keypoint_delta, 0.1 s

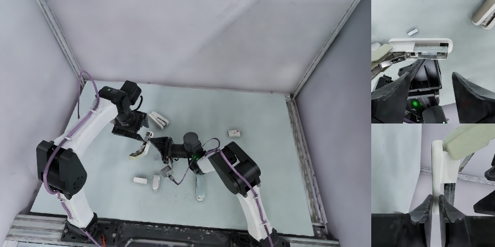R -121 839 446, -99 11 8, -12 -98 -13, 9. L -152 769 452, 6 99 14, 25 -15 96, 55. Camera 938, 2 84 54, 100 -2 0

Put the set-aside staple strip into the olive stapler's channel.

R500500500499491499501509501 L496467491503500501496499493
